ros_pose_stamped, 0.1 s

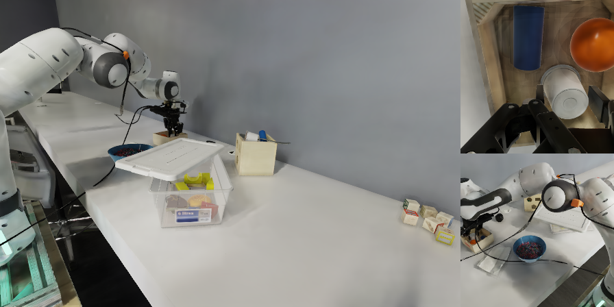R 717 331 40, 8 10 -99, -12 99 9, 51. Camera 60 -749 367, 68 66 -32, 71 -71 6
pose: {position: {x: 0.7166, y: 0.3307, z: 0.0399}, orientation: {x: -0.060, y: 0.996, z: 0.047, w: 0.044}}
gripper: {position: 0.0510}

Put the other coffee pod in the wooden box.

pose: {position: {x: 0.7168, y: 0.3296, z: 0.0395}, orientation: {x: -0.059, y: 0.996, z: 0.048, w: 0.044}}
gripper: {position: 0.0511}
